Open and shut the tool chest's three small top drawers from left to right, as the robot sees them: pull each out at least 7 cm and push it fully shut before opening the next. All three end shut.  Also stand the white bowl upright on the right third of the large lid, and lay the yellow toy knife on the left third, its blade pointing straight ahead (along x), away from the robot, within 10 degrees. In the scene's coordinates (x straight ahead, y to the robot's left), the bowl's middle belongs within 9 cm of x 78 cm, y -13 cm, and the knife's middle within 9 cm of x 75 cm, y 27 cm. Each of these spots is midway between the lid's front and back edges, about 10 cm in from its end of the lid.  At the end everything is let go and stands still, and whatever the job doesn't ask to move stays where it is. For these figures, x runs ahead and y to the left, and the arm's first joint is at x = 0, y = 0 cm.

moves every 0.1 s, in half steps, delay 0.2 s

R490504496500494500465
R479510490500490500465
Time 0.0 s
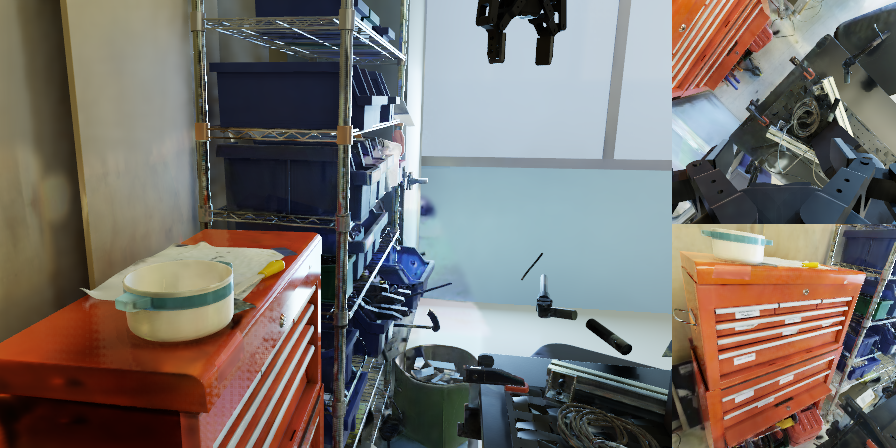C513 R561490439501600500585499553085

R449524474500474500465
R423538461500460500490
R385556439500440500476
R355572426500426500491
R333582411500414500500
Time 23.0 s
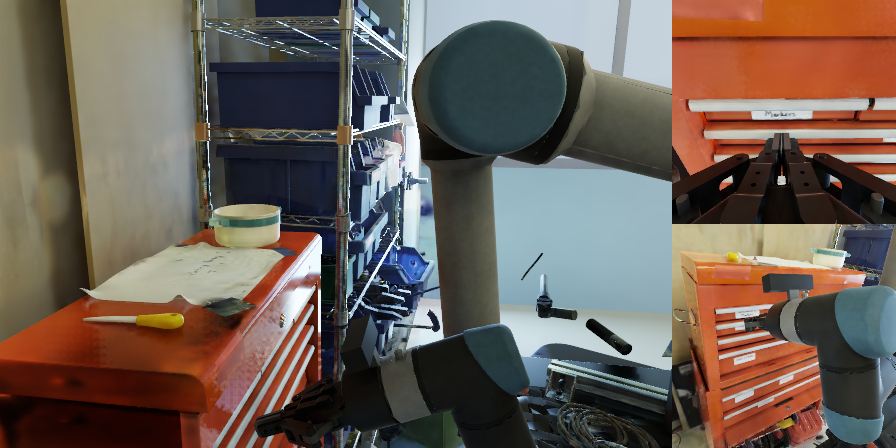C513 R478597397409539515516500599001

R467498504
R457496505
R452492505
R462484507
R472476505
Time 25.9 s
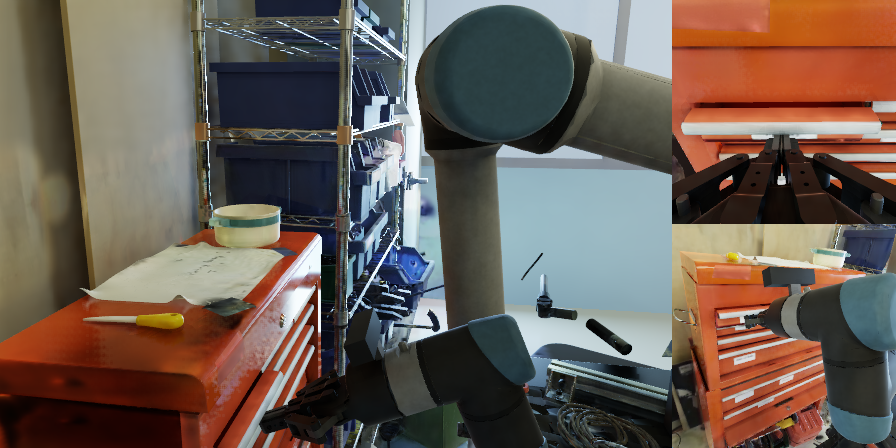C513 R480595395410540515516500599001

R558496491
R547496494
R531496495
R520496497
R510496499
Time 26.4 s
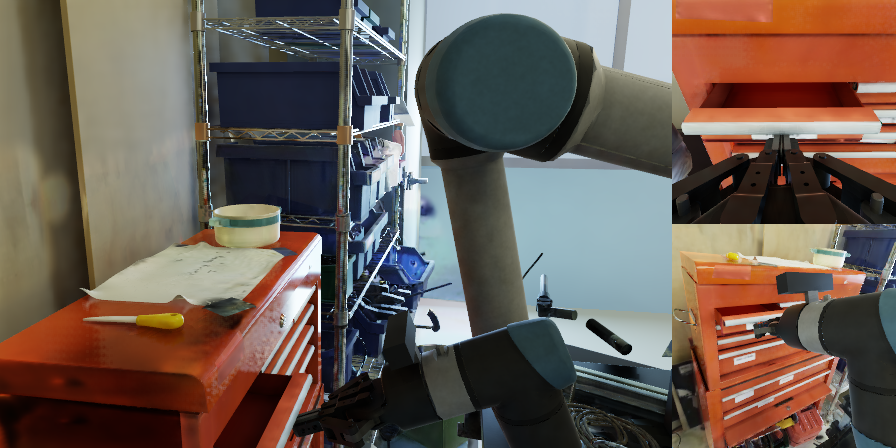C513 R490595394410540515516500599001

R506496500
R503496500
R503496500
R503496500
R503496500
R493498501
R482500504
R459500506
R439500509
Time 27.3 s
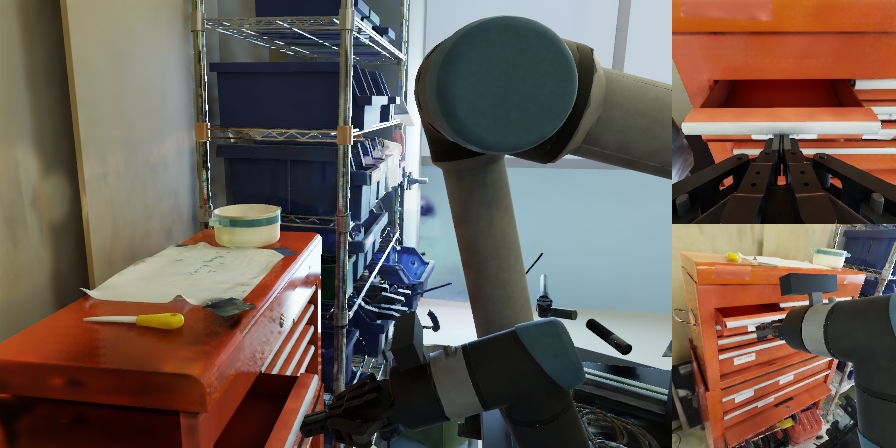C513 R491595394410540515516500599001

R425500512
R415500513
R412498513
R412498513
R425498512
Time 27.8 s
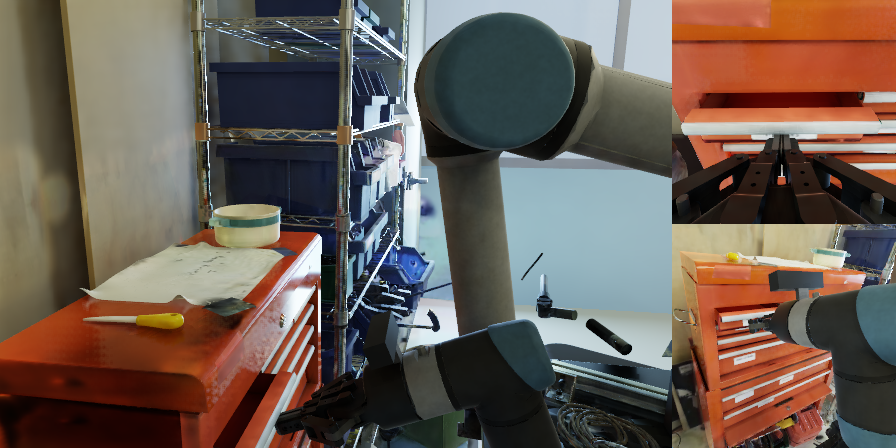C513 R482595395409539515517500599001

R439498509
R459498506
R475498502
R484498501
R492498500
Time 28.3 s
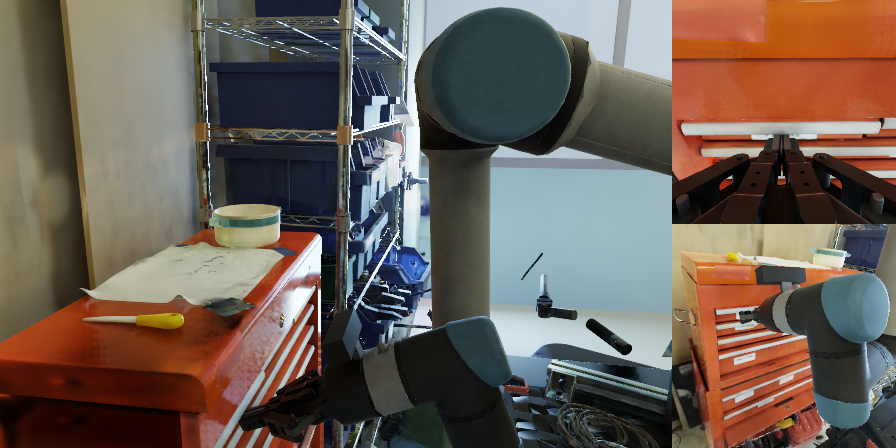C513 R472595397409539515517500599001

R494498500
R496498499
R496498499
R497498500
R497498500
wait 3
R497510500
R497520500
R499520499
R500518500
R511516503
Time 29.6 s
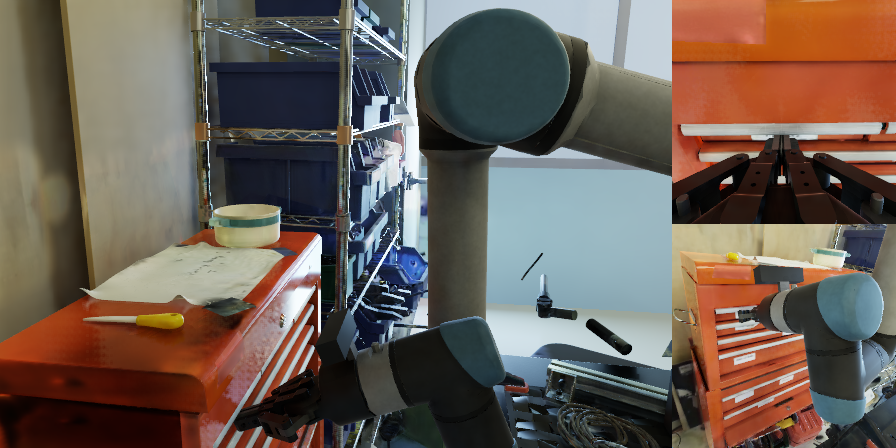C513 R471596397409539515516500599001

R523514503
R545508518
R565502529
R574488562
R575476589
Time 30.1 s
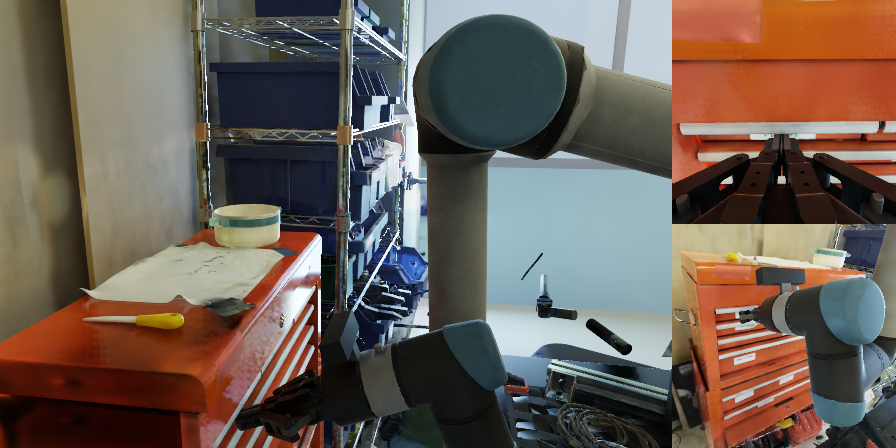C513 R472596398409538515516500599001

R563478620
R552484642
R535504648
R521522645
R510532627
